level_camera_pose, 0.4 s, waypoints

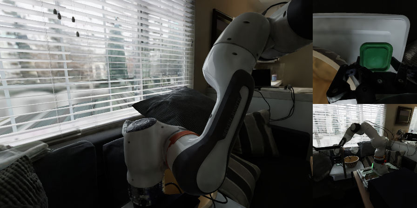R -20 451 312, 4 100 -3, -75 1 -66, 82. Camera 376, 0 20 98, 100 2 0
R495613328504600497425501434082

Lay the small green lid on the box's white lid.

R492627329500600500426500433042
